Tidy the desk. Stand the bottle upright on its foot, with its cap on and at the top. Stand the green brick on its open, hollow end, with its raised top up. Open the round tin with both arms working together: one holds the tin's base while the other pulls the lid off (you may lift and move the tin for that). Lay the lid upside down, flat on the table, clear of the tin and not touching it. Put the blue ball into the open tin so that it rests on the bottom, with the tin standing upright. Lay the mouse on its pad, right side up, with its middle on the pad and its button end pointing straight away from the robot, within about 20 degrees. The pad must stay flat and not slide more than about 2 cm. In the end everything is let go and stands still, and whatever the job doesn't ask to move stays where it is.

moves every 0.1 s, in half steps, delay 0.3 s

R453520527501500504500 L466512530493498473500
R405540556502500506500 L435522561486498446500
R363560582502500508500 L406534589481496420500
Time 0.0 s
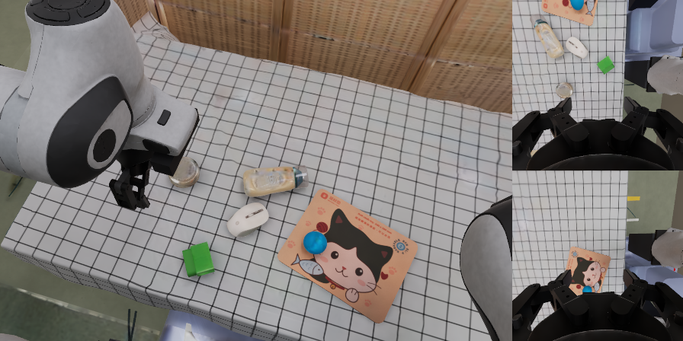C563 R580641284501600501471501404085e545556171 L459643318500600497471497404085e425556208

R340576592498500509500 L388542607478496411500
R337584595497500511500 L382546618476496411500
R339584597497500513500 L385548622475498414500
R343580602497502513500 L399546620475502420500
R390558577497502511500 L428540602482506447500
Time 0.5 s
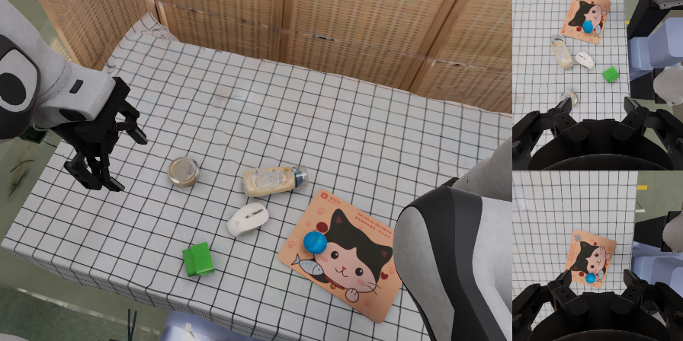C563 R561647295498600504473503404085e547553178 L445646328540591490474500404085e422553221

R388558577497504511500 L432548601481510453500
R426540557496504509500 L457544578484512465500
R402546567498504509500 L438542585483508451500
R378556578499502511500 L413544592481506437500
R349568592499502513500 L424536572487504450500
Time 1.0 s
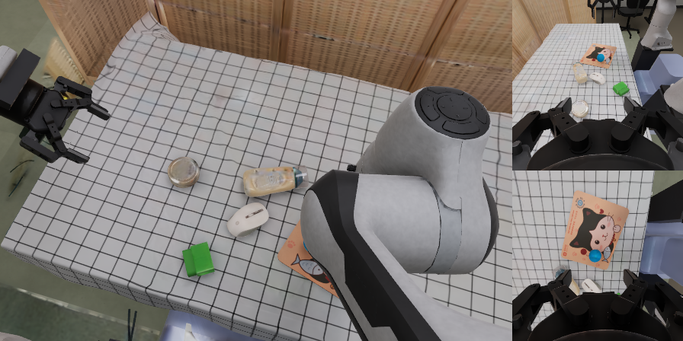C563 R537658309493600504474502403085e549549197 L428650343577562483477502403085e426552262

R334578598497502513500 L443538548492506469500
R329584605495502514500 L476526527496508485500
R334588608497502513500 L500502516498508492500
R340588613497502513500 L507488512501506496500
R340588613497502511500 L506486509501504496500
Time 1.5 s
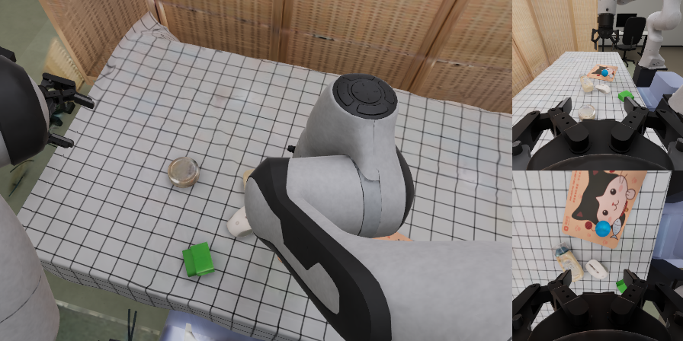C563 R518665320489599506475503403085e549549213 L417656354590537480478499402085e425569295

R343586610499502511500 L503492503
R344584608499502511500
R354580603498502509500 L499506498
R363578601500502508500 L499506498
R371576599500502508500 L500506500
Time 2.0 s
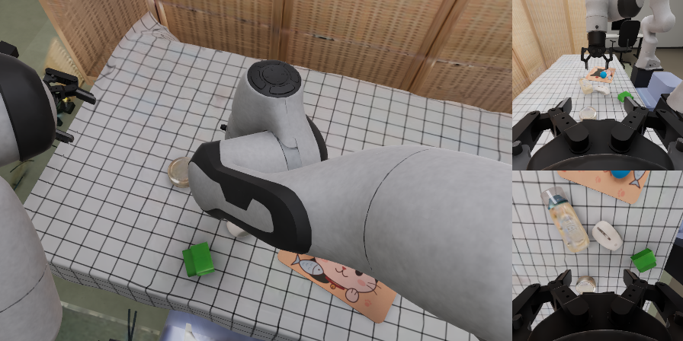C563 R486678338481598506475501403085e546559244 L417655356591535476474500403085e424573298

R374574596502502506500
R412558573
R445542550
R477526531
R495514520
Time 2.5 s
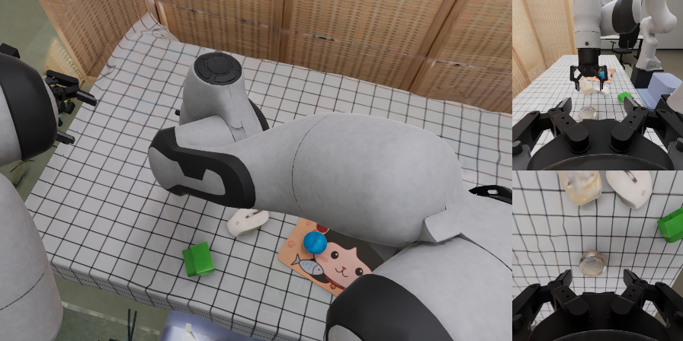C563 R462689352475597507475500403085e538574262 L417656356591534476475499403085e424573299

R501510512
R502510506
R499510502
R498510501
R498508499
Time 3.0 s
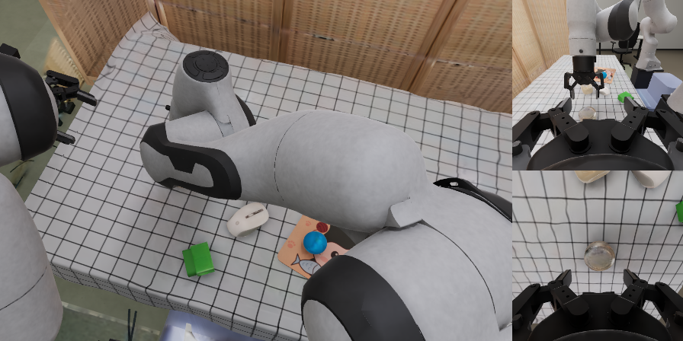C563 R457692357474596508475501403085e534581266 L417656356591534476475499403085e424573299

hold
hold
hold
hold
hold
